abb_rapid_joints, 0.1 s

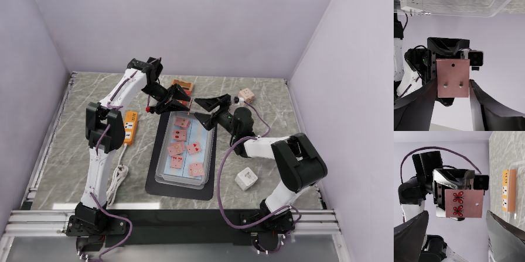R joints 22 95 37 55 -18 91, 379 -55 213, 76 65 -3, -3 -2 -100, 77. L joints -21 134 129 -79 53 -101, 394 -7 204, -23 -77 -60, 97 -25 -5, 43. Camera -185 21 933, 53 -7 -84, -4 -100 7
T_ROB_R: MoveAbsJ [21.9,94.6,37.4,54.8,-18.5,90.6], vmax, fine, tool0;
T_ROB_R: g_MoveTo 77.3;
T_ROB_L: MoveAbsJ [-21.1,134.4,128.6,-78.6,52.8,-100.7], vmax, fine, tool0;
T_ROB_L: g_MoveTo 43.1;

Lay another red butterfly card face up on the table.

T_ROB_R: MoveAbsJ [21.9,94.7,37.5,55.7,-18.2,90.8], vmax, fine, tool0;
T_ROB_R: g_MoveTo 78.0;
T_ROB_L: MoveAbsJ [-21.3,132.8,128.7,-77.6,52.5,-100.9], vmax, fine, tool0;
T_ROB_L: g_MoveTo 38.0;
